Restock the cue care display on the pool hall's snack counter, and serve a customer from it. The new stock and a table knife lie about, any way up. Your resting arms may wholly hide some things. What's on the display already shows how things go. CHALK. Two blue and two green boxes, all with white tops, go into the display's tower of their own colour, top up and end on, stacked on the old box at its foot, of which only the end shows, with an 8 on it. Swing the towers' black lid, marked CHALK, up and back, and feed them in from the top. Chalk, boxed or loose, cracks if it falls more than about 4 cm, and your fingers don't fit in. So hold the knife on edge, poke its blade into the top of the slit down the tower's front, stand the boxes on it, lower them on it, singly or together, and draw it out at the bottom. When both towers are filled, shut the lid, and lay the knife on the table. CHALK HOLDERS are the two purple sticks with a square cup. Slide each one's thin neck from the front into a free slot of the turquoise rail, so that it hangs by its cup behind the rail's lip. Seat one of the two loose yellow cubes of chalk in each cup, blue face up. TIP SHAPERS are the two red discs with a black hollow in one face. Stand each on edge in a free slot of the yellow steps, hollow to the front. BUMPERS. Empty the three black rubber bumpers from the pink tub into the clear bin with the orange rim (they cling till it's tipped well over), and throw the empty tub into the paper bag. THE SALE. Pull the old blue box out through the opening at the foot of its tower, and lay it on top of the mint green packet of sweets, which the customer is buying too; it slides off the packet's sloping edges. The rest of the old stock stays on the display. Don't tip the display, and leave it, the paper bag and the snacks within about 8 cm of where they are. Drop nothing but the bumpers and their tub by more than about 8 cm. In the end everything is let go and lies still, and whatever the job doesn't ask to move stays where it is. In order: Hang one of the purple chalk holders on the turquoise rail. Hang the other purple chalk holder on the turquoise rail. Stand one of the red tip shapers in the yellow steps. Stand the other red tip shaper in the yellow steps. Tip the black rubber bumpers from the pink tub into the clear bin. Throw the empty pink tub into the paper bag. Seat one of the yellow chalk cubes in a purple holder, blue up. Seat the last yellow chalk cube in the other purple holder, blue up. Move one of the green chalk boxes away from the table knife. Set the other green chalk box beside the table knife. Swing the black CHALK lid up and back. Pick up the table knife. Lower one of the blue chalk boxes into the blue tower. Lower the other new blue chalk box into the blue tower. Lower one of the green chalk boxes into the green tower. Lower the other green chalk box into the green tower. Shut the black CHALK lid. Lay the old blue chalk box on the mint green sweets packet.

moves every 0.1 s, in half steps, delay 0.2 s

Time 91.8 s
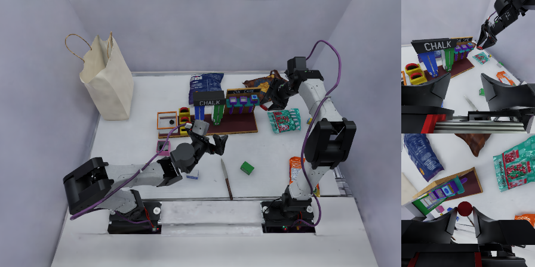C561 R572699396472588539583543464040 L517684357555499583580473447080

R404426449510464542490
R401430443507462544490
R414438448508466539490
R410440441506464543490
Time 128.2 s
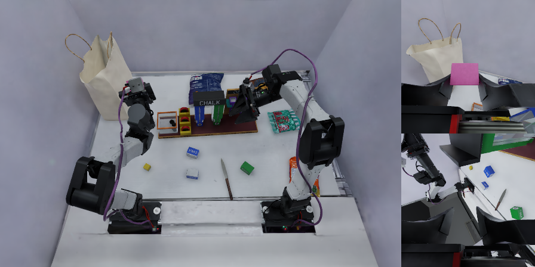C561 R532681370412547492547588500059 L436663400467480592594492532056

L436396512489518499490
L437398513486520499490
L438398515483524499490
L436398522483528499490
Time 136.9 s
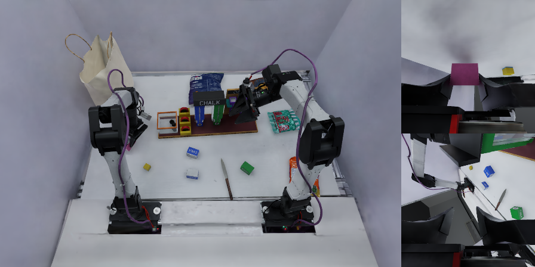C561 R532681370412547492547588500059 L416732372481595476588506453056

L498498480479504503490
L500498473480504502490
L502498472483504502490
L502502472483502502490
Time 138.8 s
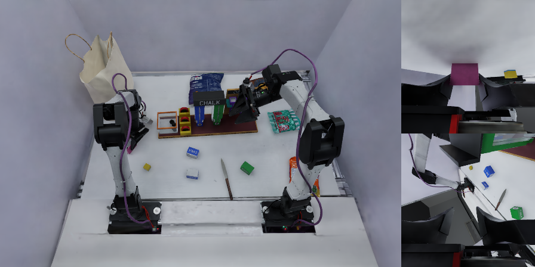C561 R532681370412547492547588500059 L416737370481593468587501451057

L501498501500500500522
L501498501500500500522
L501498501500500500519
L500496503
L500494503
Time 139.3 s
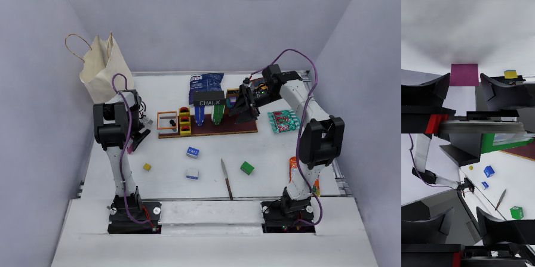C561 R532681370412547492547588500059 L416738369481593467587501451077

L500494503
L500494503
L501494504
L501494504
L500496503
L500496503
L500496503
L500496503
L500496503
L500496503
L504470502500500500500
L507446499497500500500
L508428500500502500500
L508418503506502500500
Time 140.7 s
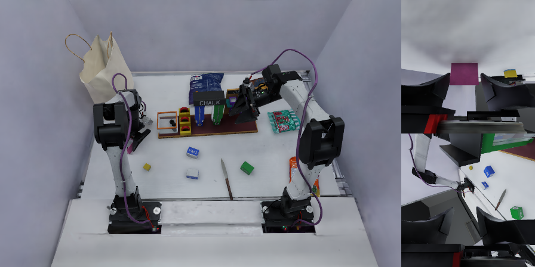C561 R532681370412547492547588500059 L416736370481592467587500451077

L506426486507502499500
L504436472510500496500
L508450455516498491500
L511466437519498486500
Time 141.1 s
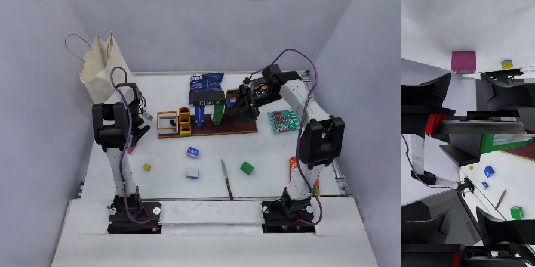C561 R532681370412547492547588500059 L417726370481593470586502450077

L511478437530494479500
L508488452541492474500
L502492472550488469500
L498496486554486468500
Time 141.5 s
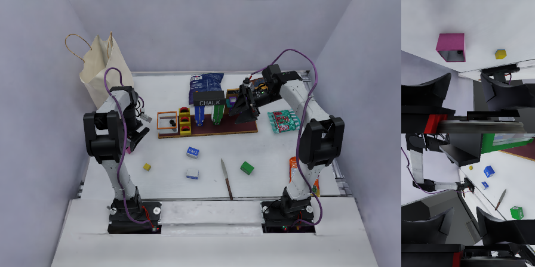C561 R532681370412547492547588500059 L420720359488597478588500452077

L498502504556486466500
L499508514556488466500
L497512530556488466500
L495514537557490468500
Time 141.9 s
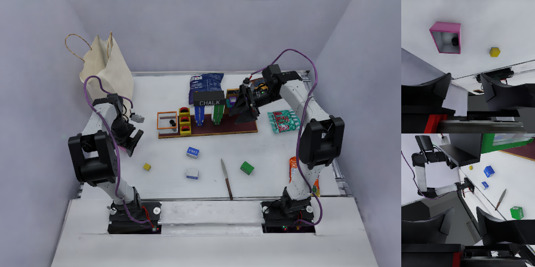C561 R532681370412547492547588500059 L419718353503600500592497462077

L492514545560492468500
L491514550563492471500
L487512557567496473500
L486508563569498476500
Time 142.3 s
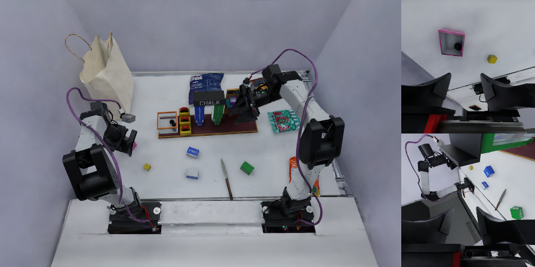C561 R532681370412547492547588500059 L418720354517596522595490470077

L482508564571500477500
L482504564571502480500
L482504558569504484500
L481500554566504487500
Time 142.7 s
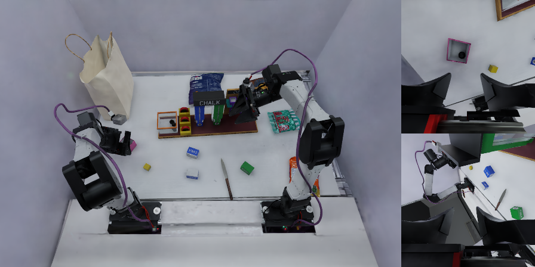C561 R532681370412547492547588500059 L415723358526585545595485474077

L484496549563506492500
L484490549561508494500
L488488543557510498500
L488488538554510497500
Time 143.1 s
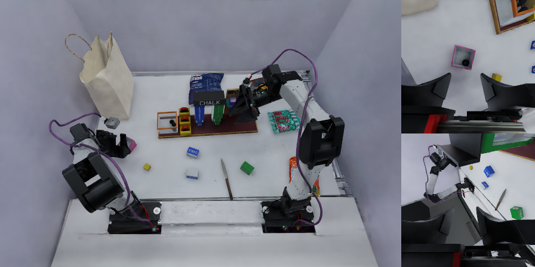C561 R532681370412547492547588500059 L414726361531572562595482473077

L490492531548510500500
L493496525543510500500
L495498521537510499500
L496498517534510499500
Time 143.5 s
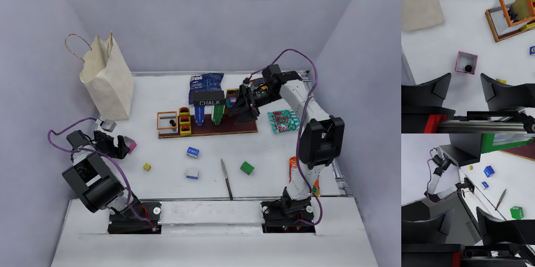C561 R532681370412547492547588500059 L412726364533559573594484470077

L496498514531510499500
L498496513528508502500
L498496510527508503500
L500496508525508501500
